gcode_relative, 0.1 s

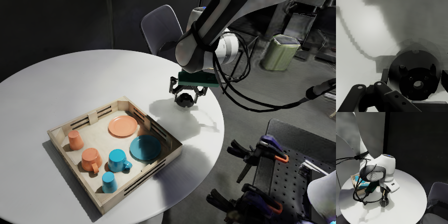R 522 -162 30, 2 0 -100, 86 50 2, 73. Camera 323 442 542, 30 -67 -68, -87 -48 10

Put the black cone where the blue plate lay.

G91 G1 X7.9 Y-9.8 Z0.7 A0.0 B0.0 C0.0 S33.9
